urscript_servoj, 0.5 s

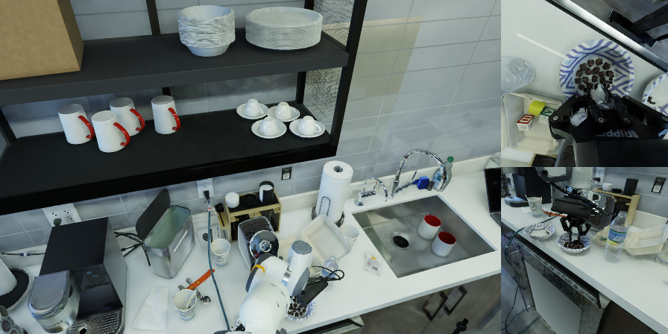R joints -6 32 -27 -101 21 130 -68, 572 -327 30, 3 2 -100, -42 91 1, 37. Camera -65 18 1287, 75 -20 -63, -26 -97 0
servoj([-0.1063, 0.5574, -0.4775, -1.7699, 0.3601, 2.2711, -1.1954])
rq_move(149)

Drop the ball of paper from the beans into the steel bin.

servoj([-0.0827, 0.5099, -0.5090, -1.7621, 0.3330, 2.2177, -1.1761])
rq_move(255)
